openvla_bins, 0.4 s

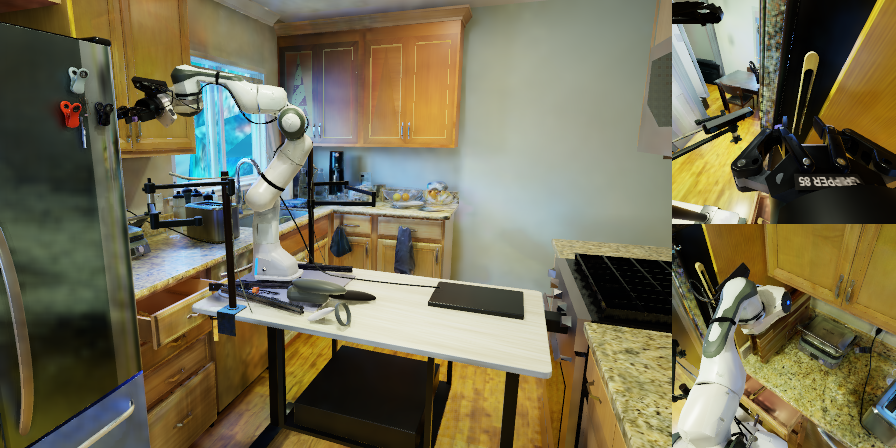R -722 -352 1472, -30 49 -82, -95 -20 23, 46. Camera 578, 0 -98 -20

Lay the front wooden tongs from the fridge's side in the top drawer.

124 95 120 114 137 132 139
